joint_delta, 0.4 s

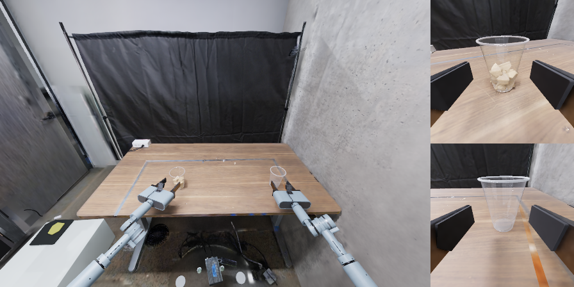R joints 118 -64 -108 -80 -5 19 36, 693 -402 83, 98 0 -20, 0 -100 -1, 88. L joints -96 -82 118 -92 29 14 -37, 683 248 92, 92 -33 -20, -33 -94 0, 88. Base. Camera 69 2 749, 85 -1 -52, 0 -100 2

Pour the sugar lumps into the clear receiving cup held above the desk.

done
